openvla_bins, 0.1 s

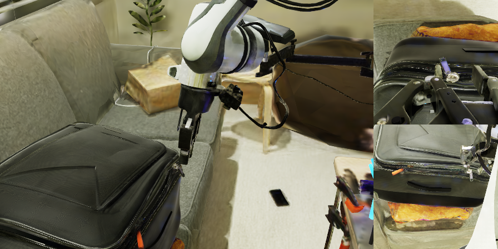R -3 73 979, -17 94 28, -18 25 -95, 44. Camera 871, 0 -89 -45

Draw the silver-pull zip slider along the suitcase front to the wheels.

127 131 129 128 128 128 126
